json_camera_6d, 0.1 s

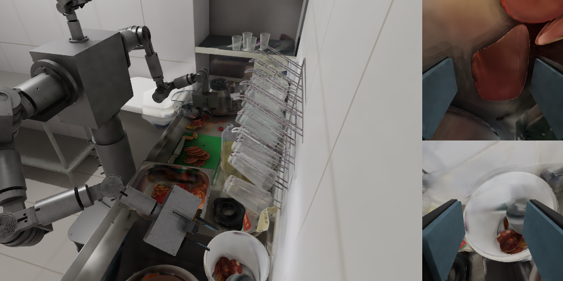R -8 258 676, 83 51 20, -42 82 -38, 45. L -29 -159 1575, 2 78 63, -99 -4 9, 59. Camera 888, 0 -78 -63
{"right": {"position": [-0.008, 0.258, 0.676], "rotation": [0.361, -0.234, -0.903, -0.418, 0.825, -0.381], "gripper": 0.045}, "left": {"position": [-0.029, -0.159, 1.575], "rotation": [-0.101, 0.626, -0.773, -0.995, -0.044, 0.095], "gripper": 0.059}}

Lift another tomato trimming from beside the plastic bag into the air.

{"right": {"position": [-0.008, 0.258, 0.676], "rotation": [0.361, -0.234, -0.903, -0.418, 0.825, -0.381], "gripper": 0.046}, "left": {"position": [-0.030, -0.157, 1.578], "rotation": [-0.098, 0.627, -0.773, -0.995, -0.044, 0.090], "gripper": 0.060}}
